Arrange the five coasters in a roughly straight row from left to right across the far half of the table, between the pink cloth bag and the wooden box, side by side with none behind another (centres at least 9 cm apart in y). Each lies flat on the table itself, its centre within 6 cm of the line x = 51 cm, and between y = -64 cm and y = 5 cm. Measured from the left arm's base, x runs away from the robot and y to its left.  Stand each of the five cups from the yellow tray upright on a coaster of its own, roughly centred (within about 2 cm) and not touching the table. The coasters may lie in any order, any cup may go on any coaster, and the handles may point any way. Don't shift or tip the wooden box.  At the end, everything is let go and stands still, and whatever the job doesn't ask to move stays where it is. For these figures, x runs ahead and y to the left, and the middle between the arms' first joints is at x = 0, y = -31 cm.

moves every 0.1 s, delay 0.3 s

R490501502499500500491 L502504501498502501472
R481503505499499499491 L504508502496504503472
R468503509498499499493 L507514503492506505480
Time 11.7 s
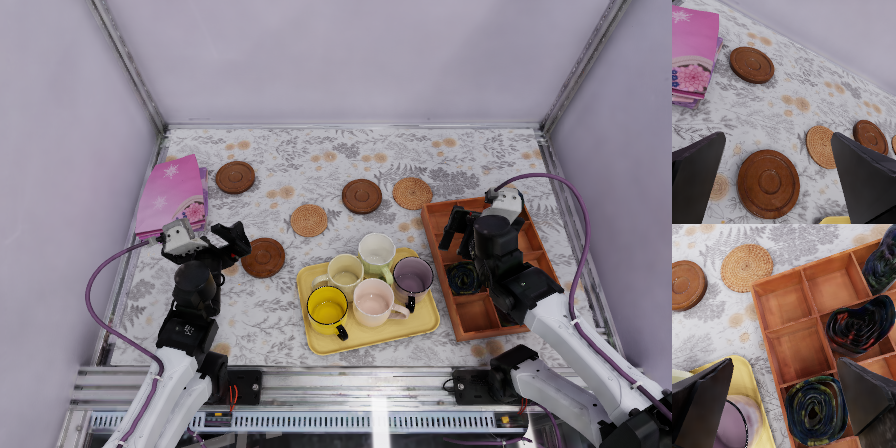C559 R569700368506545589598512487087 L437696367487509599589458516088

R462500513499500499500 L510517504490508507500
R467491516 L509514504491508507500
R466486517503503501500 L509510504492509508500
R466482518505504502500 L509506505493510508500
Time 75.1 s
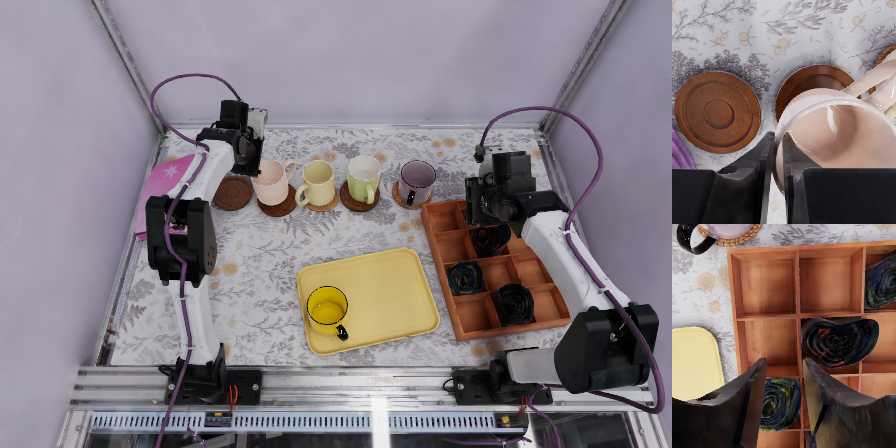C559 R576704381493578562599499512032 L447718422511584554598500480007

L499505497500498503494
L499505497499498503494
L499503497499498502494
hold
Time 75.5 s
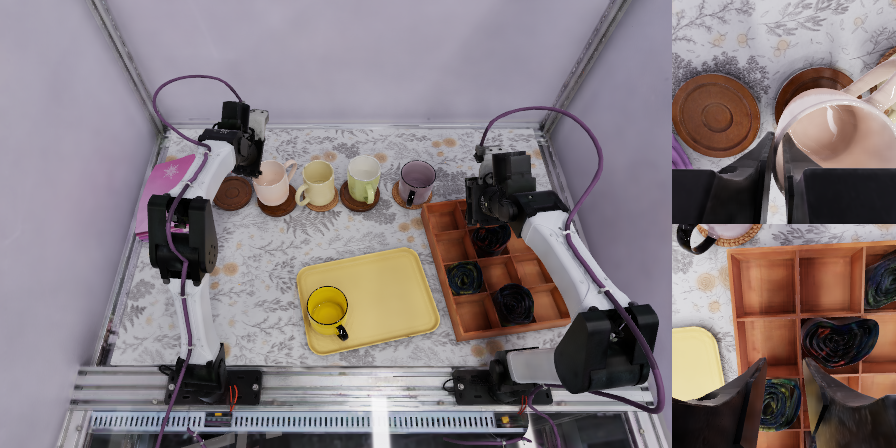C559 R576704381493578562599499512032 L447719422510584554598501480007

L498499499
L498499499
hold
hold
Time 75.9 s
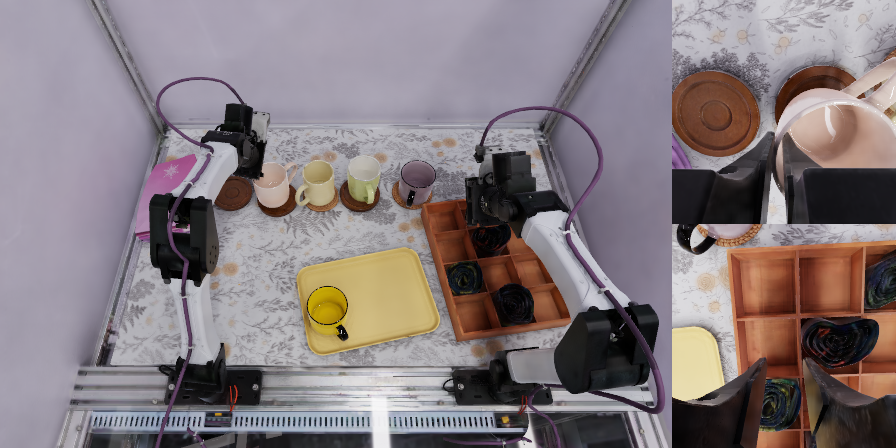C559 R576704381493578562599499512032 L447720422508584553598502481007

hold
L503505499
L507509499
L507513499
L506513501
L504509504
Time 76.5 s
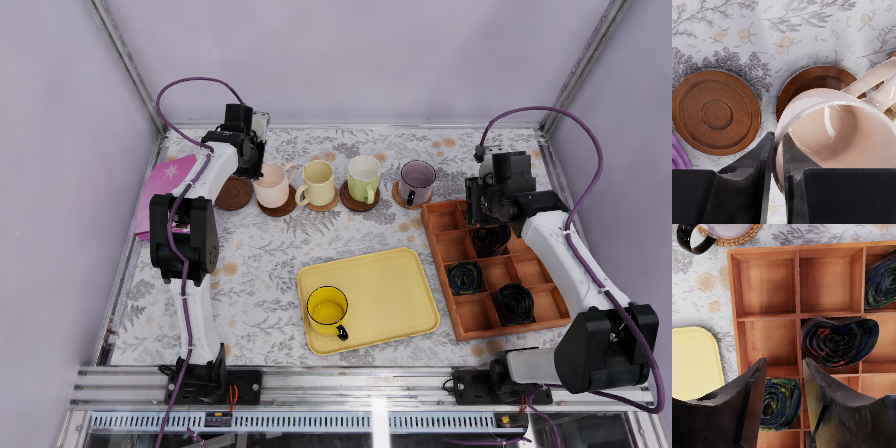C559 R576704381493578562599499512032 L447721422508585553598502482007

L502506505
L501504505502500500526
L501505504501500500526
L500505502500500500523
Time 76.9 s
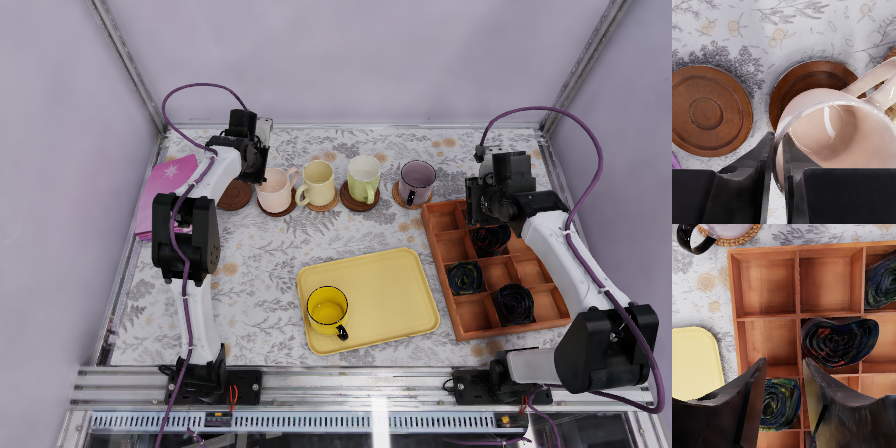C559 R576704381493578562599499512032 L449724421508585552598502481007

L500507498
L500508497
L499508497
L500508497
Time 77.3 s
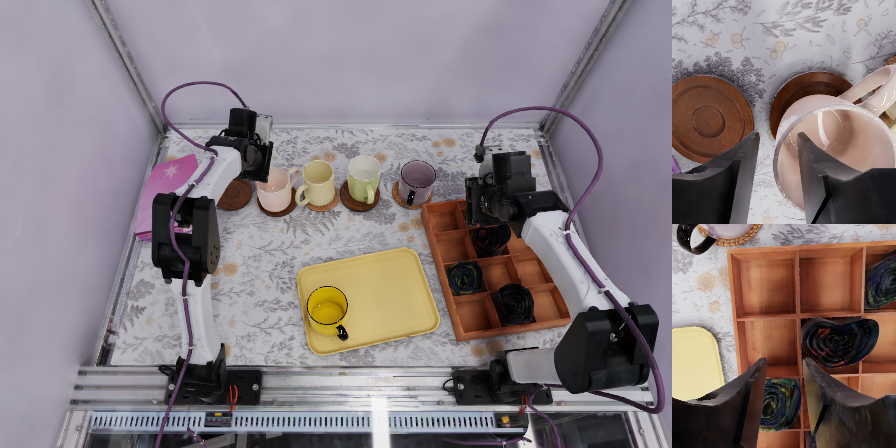C559 R576704381493578562599499512032 L449723422508583555598502482032

L500502497
L500495497
L500484496
L500472497
L505466491499502501500
L509466482499503501500
L515474467499508501500
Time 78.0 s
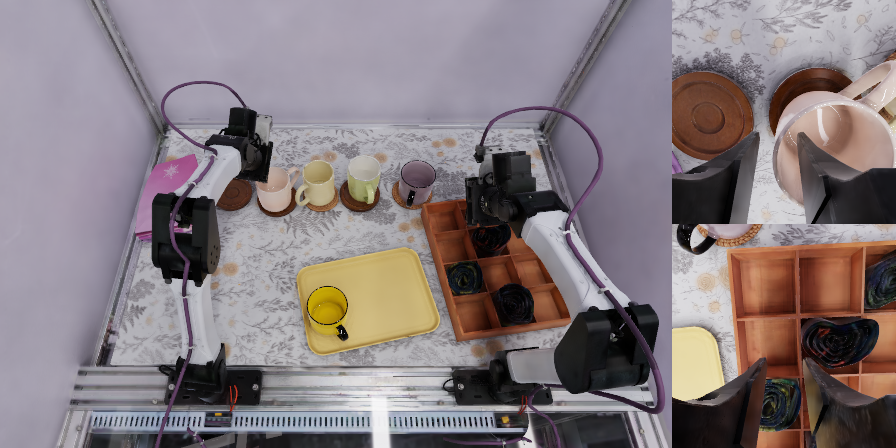C559 R576704381493578562599499512032 L449722422508584554598502482032

L520473458500512500500
L518474460501513500500
L520479460502515499500
L522487460501516499500
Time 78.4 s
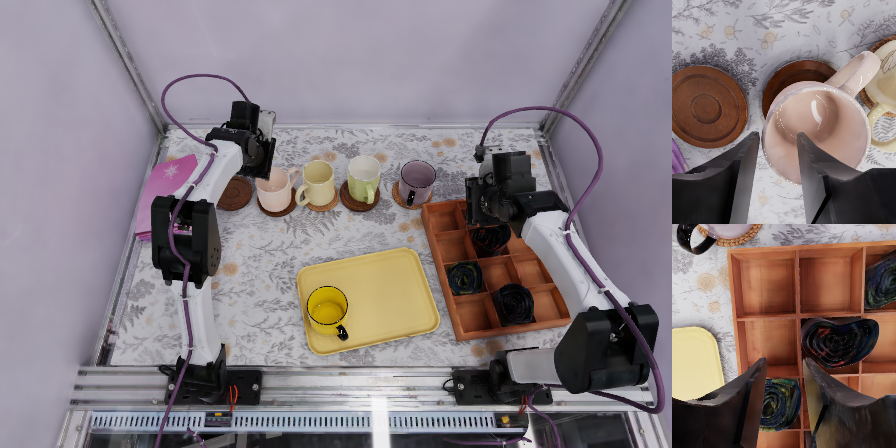C559 R576704381493578562599499512032 L452717418509585552598502479032

L523495454500517499500
L519492469502513499500
L520488471504514498500
L521487471505514498500
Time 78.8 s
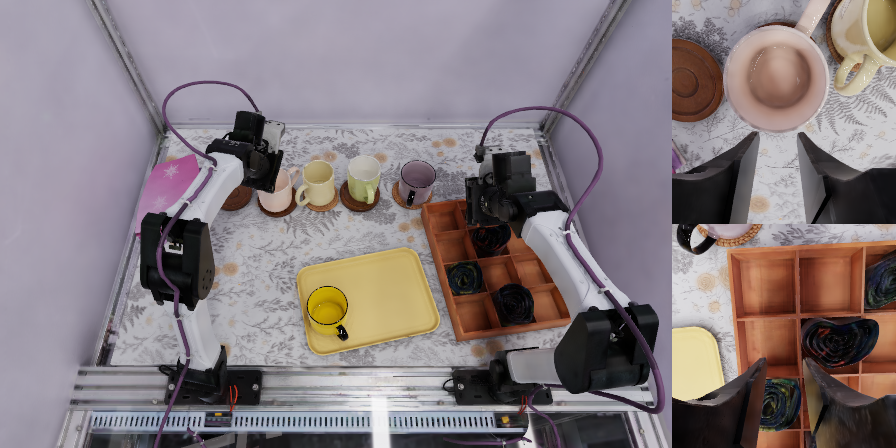C559 R576704381493578562599499512032 L458714404516586549595501467032

L523490463504516498500
L520489471503513499500
L521489472504513498500
L520491470504513498500
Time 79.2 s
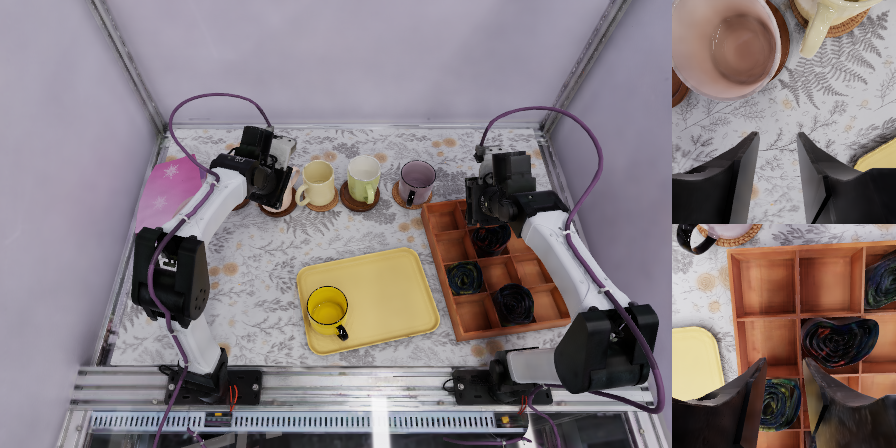C559 R576704381493578562599499512032 L463714395520586547591501459032

L522496460502515499500
L518493469502513499500
L520490471503514498500
L519493468502514498500
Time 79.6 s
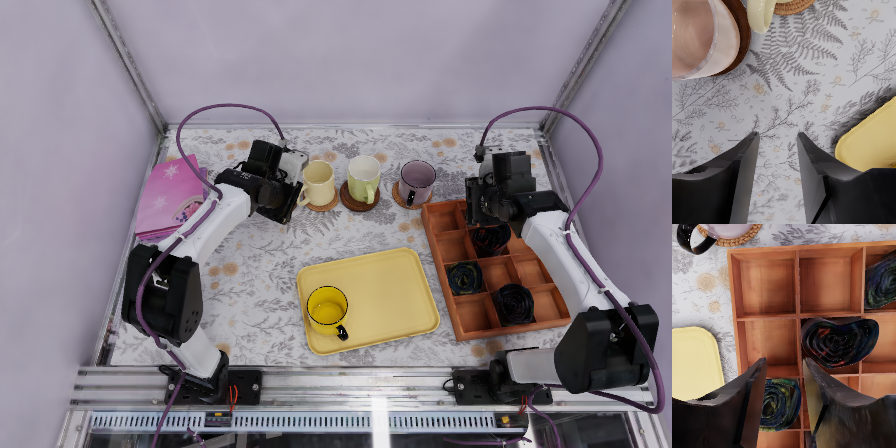C559 R576704381493578562599499512032 L469713385526585545586501450032

L520498459501515498500
L517496468501512498500
L519494468502513498500
L519495467502513498500
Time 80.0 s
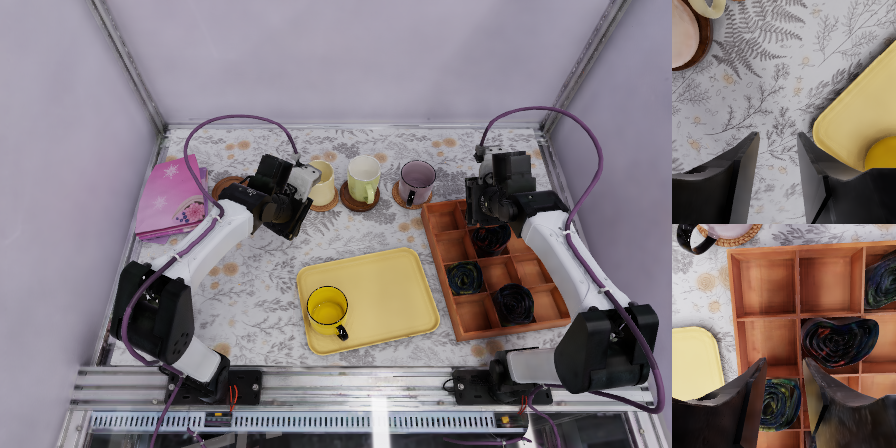C559 R576704381493578562599499512032 L476713374532585542579501439032

L520498459501514499500
L517497468501512499500
L515496471501511499500
L513498472500509499500
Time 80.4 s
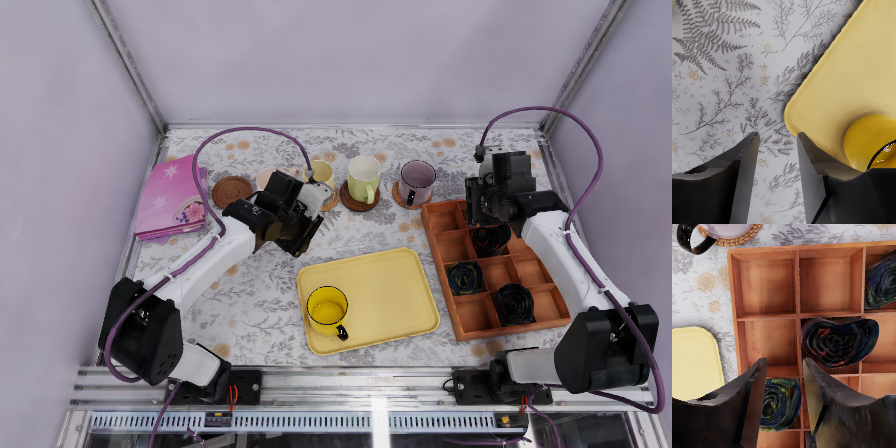C559 R576704381493578562599499512032 L482712364538584539571500430032

L512501469500509500500
L512499470500509499500
L506498481500505499500
L503498486500503500500
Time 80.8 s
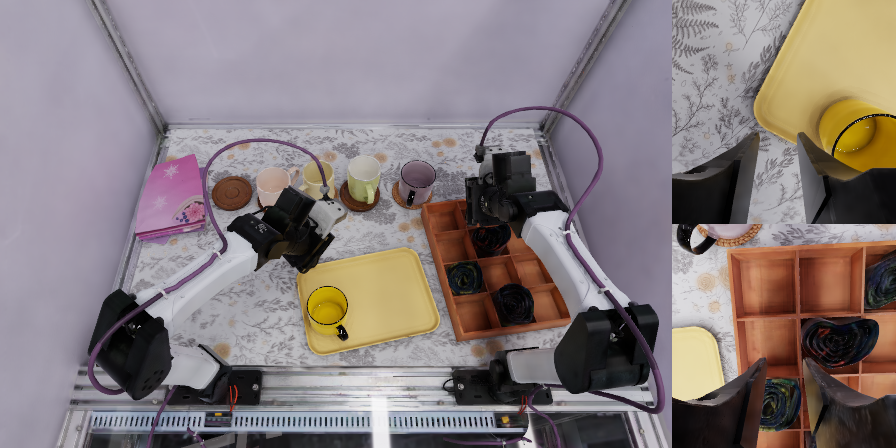C559 R576704381493578562599499512032 L487712357542583536564501423032

L502500487499502500500
L502500486
L502500486500502500500
L501499488500502500500
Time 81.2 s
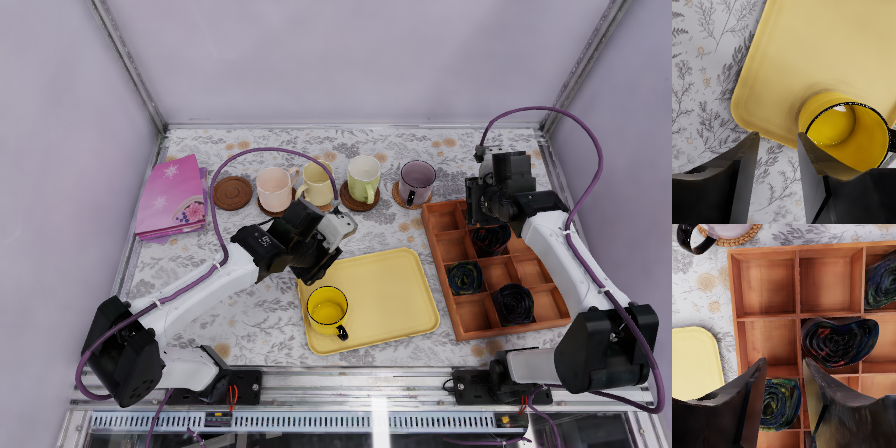C559 R576704381493578562599499512032 L490712351545583533559501419032

L500499488
L500499489500502500500
L499500490
L498500493
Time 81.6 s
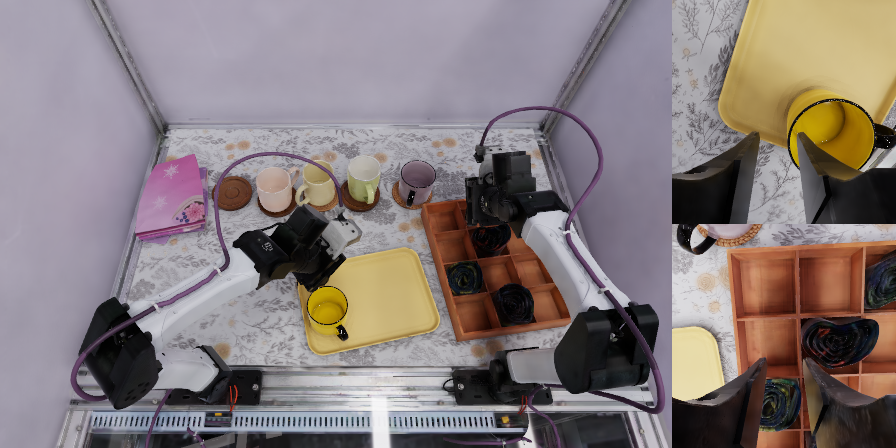C559 R576704381493578562599499512032 L493712347547583531556500417032

L497500496
L497499497
L496499498
L496499498
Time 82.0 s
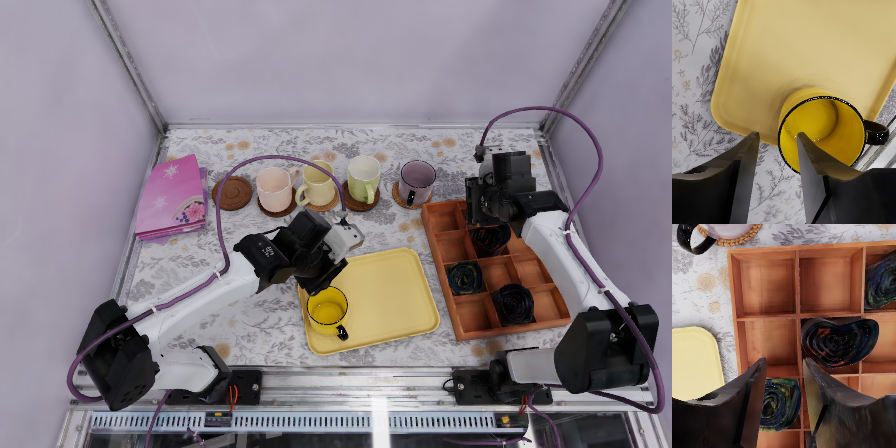C559 R576704381493578562599499512032 L493712345547583530554500416032

L496500498
L497501498
L497501498
L498501499
hold
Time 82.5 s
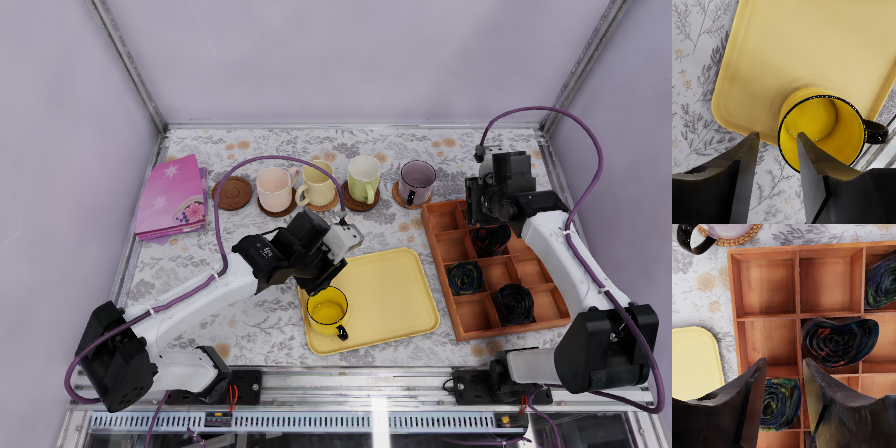C559 R576704381493578562599499512032 L493711345548582531555500416032

hold
hold
hold
L500511500
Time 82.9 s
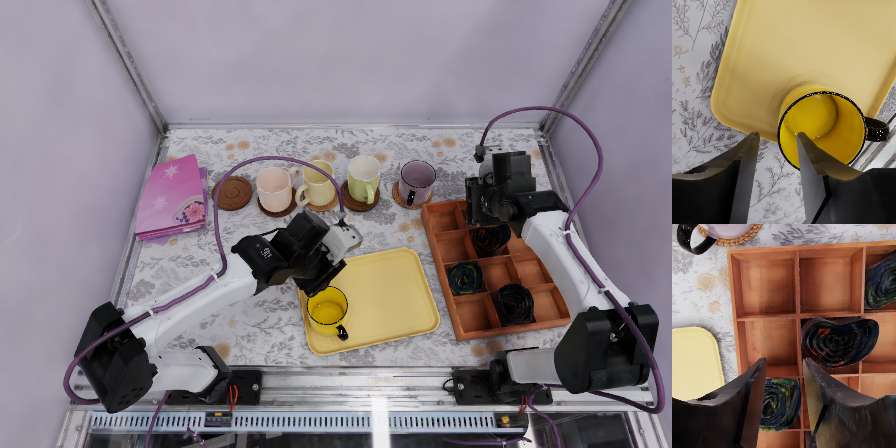C559 R576704381493578562599499512032 L492712345547583531555500416032

L499522499
L500532500
L503533503
L508526507503500497500
L510522509504500496500
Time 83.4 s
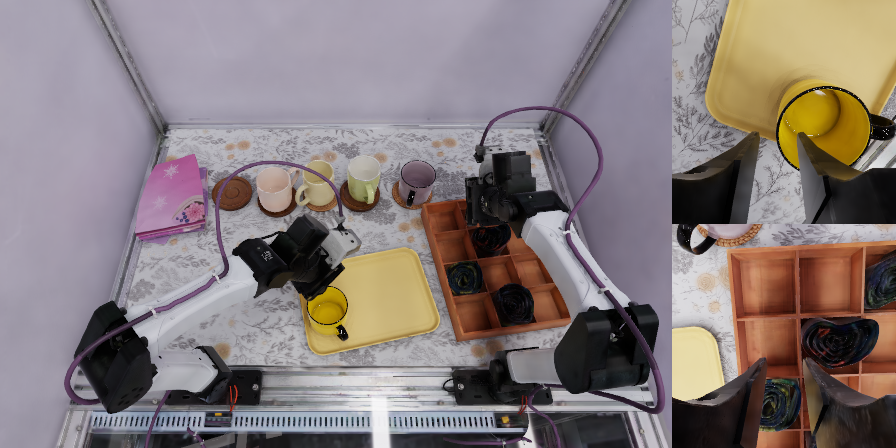C559 R576704381493578562599499512032 L491716343545585529555500416032

L511516509503501497500
L510511508503501497500
L509504507503501497468
L508502505502500498468
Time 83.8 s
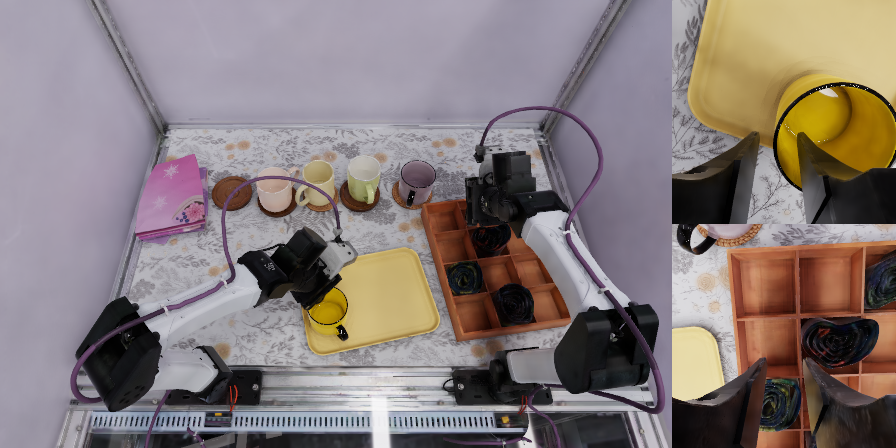C559 R576704381493578562599499512032 L490726343545585529555500416032

L506502504502500498479
L506502503501501498494
L506502503501501498494
L505502503501501498494
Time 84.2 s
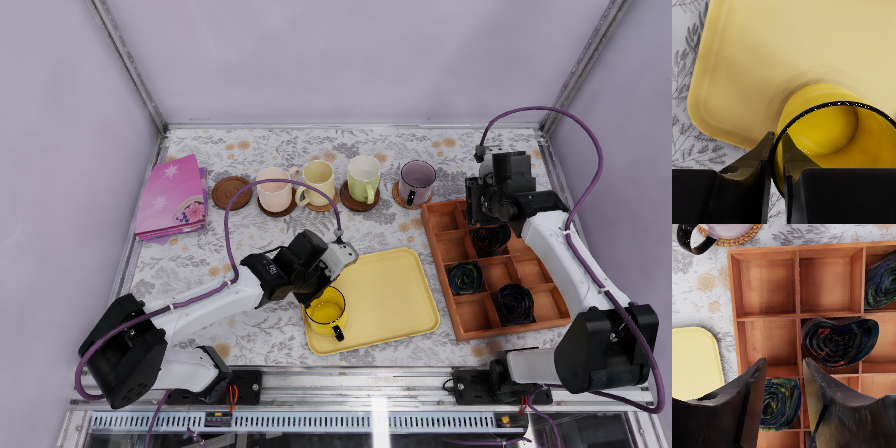C559 R576704381493578562599499512032 L490727344545584530555501416006

L506494503
L505486503
L505475502
L505463502
L505450503
